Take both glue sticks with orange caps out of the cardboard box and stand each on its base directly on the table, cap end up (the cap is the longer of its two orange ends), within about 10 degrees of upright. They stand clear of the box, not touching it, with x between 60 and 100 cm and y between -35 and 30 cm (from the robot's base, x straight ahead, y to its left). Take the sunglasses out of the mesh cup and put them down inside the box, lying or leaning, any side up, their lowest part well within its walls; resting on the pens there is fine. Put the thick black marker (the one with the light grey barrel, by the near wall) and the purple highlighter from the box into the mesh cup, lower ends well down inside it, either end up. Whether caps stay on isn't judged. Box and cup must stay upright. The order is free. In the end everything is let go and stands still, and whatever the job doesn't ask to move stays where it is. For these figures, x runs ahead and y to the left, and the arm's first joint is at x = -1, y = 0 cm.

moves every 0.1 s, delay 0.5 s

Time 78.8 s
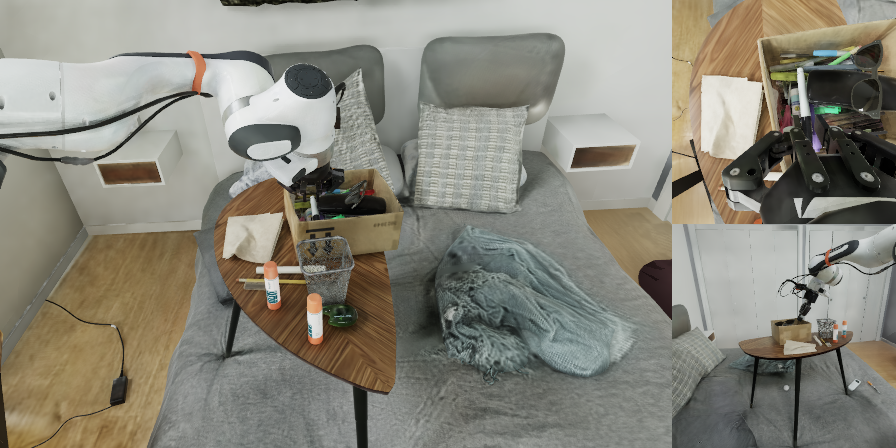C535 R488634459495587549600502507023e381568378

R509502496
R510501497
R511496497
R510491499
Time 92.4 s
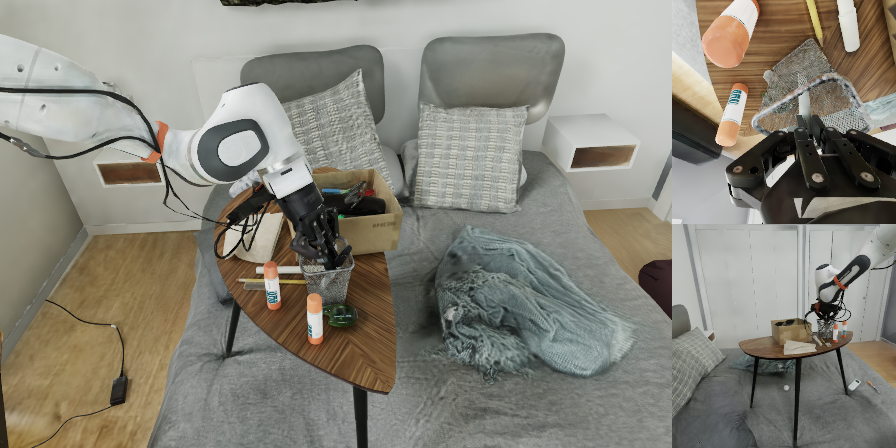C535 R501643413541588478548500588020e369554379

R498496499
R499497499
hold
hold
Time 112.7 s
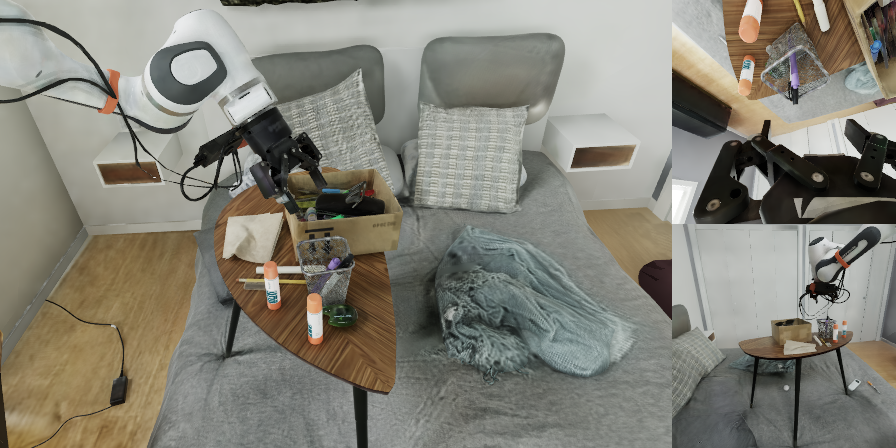C535 R492613420551581471549500587089e354543380

hold
hold
hold
hold
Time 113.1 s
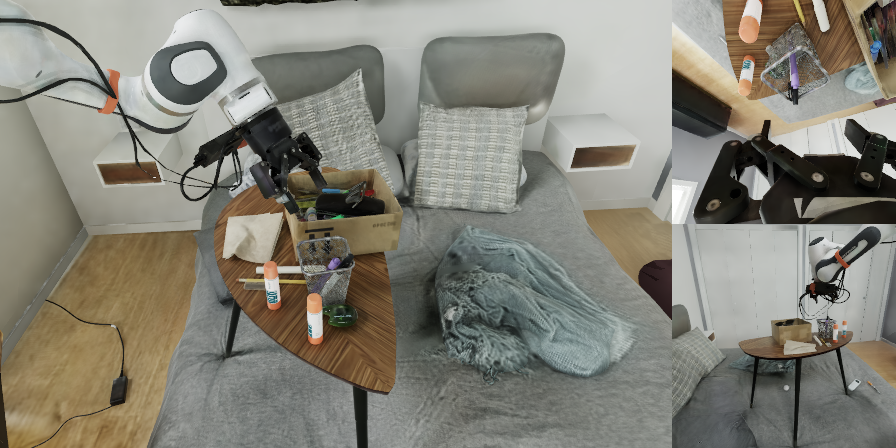C535 R492613420551581471549500587089e354543380

hold
hold
hold
hold
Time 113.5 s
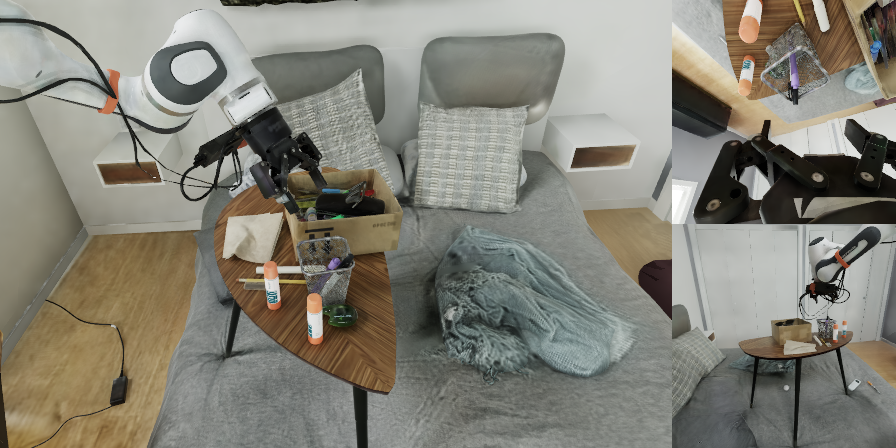C535 R492613420551581471549500587089e354543380

done
